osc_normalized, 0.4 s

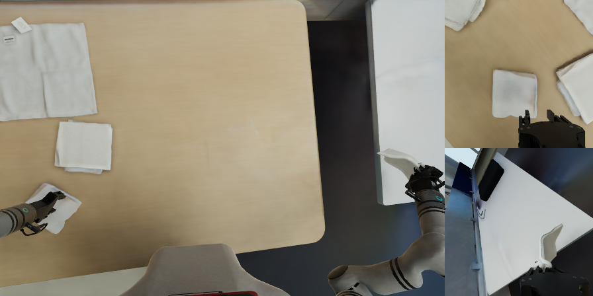R 256 -637 243, 47 -55 -69, -66 29 -69, 9. L 149 408 79, -1 0 -100, 83 -56 -1, 43. Camera 305 8 855, 2 -13 -99, 0 -99 13

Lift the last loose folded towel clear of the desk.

[-0.036, -0.053, 0.004, 0.012, 0.001, -0.053, 1.00, 0.000, 0.000, 0.000, 0.000, 0.000, 0.000, -0.40]
